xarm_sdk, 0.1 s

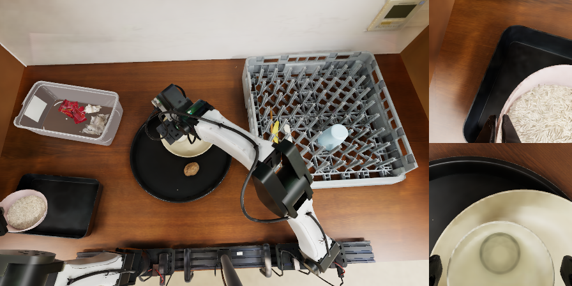R 418 145 100, 37 34 -86, 69 -72 1, 91. L 148 622 136, 55 26 -80, 26 -96 -13, 6. Camera 69 27 794, 37 -1 -93, -4 -100 0
right.set_servo_cartesian([417.7, 145.3, 99.8, 179.5, -30.4, 43.8])
right.set_gripper_position(840)
left.set_servo_cartesian([147.9, 621.5, 136.1, -170.5, -36.2, 9.6])
left.set_gripper_position(57)

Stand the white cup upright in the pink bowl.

right.set_servo_cartesian([416.9, 146.3, 86.3, 179.4, -30.2, 43.7])
right.set_gripper_position(848)
left.set_servo_cartesian([145.8, 620.2, 146.6, -157.5, -26.2, 3.8])
left.set_gripper_position(0)
